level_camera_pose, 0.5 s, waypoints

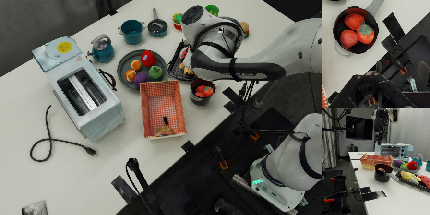R 209 816 551, 37 93 4, 93 -38 4, 58. Camera 1059, -1 89 45, 100 1 0
R552704388537593504593462504058

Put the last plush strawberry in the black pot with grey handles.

R551705387536593502593464505058
